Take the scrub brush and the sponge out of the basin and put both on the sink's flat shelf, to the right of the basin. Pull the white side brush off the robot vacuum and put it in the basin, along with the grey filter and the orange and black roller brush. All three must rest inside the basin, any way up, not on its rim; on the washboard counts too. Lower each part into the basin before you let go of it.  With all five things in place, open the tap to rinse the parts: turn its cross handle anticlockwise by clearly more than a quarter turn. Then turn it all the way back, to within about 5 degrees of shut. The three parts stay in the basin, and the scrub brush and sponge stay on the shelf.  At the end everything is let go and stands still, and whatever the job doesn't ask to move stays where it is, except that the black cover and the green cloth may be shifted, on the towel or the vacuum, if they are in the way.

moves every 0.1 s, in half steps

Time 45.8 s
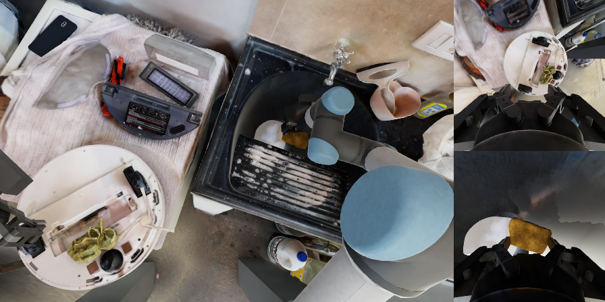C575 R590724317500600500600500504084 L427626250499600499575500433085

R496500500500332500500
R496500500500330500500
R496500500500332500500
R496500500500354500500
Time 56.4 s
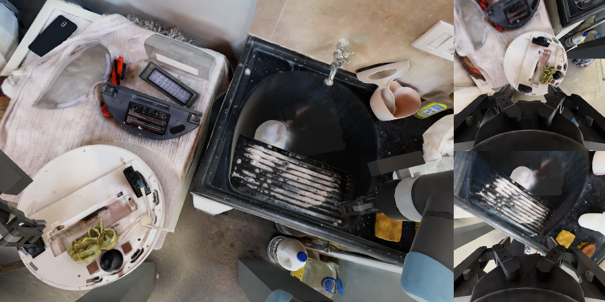C575 R590645253501600501597499524085 L427626250499600499575500433085

R386420525500466500500
R382418525500466500500
R378416527500464498500
R366410530500460498500
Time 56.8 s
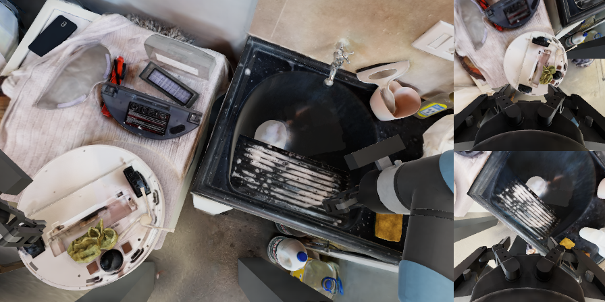C575 R576635256501600501593498538085 L427626250499600499575500433085

R354402533500458498500
R386424525500466500500
R419446516500476500500
R453470510500486500500
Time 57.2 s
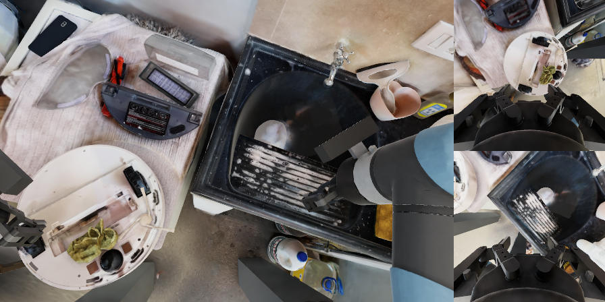C575 R562626259502600501586498551085 L427626250499600499575500433085

R474484504500494500500
R488492503
R494496502
hold
